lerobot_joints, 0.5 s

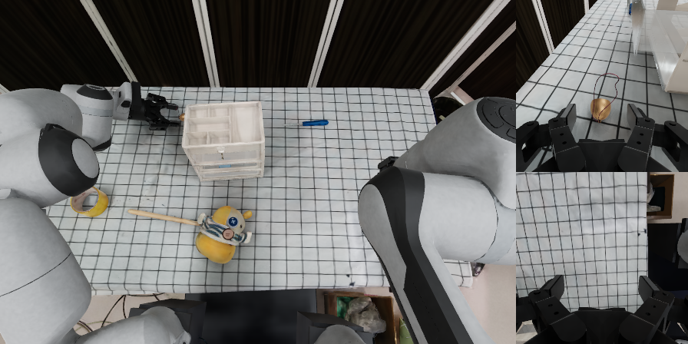R joints 0 -40 0 -153 1 112 45, 333 -247 317, -1 1 -100, -100 0 1, 85. L joints 27 54 -5 -85 -60 113 90, 681 333 37, 25 -81 -54, -96 -30 0, 60. Camera 156 -3 885, 37 2 -93, 9 -100 1
{"right_j1.pos": -0.1, "right_j2.pos": -40.1, "right_j3.pos": -0.2, "right_j4.pos": -152.5, "right_j5.pos": 0.7, "right_j6.pos": 112.2, "right_j7.pos": 44.7, "right_grip.pos": 100, "left_j1.pos": 26.7, "left_j2.pos": 54.3, "left_j3.pos": -5.4, "left_j4.pos": -85.5, "left_j5.pos": -60.0, "left_j6.pos": 113.2, "left_j7.pos": 89.8, "left_grip.pos": 70}

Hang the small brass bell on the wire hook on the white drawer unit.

{"right_j1.pos": -0.1, "right_j2.pos": -40.1, "right_j3.pos": -0.2, "right_j4.pos": -152.5, "right_j5.pos": 0.7, "right_j6.pos": 112.2, "right_j7.pos": 44.7, "right_grip.pos": 100, "left_j1.pos": 26.6, "left_j2.pos": 54.6, "left_j3.pos": -5.4, "left_j4.pos": -84.9, "left_j5.pos": -59.8, "left_j6.pos": 112.9, "left_j7.pos": 89.5, "left_grip.pos": 71}
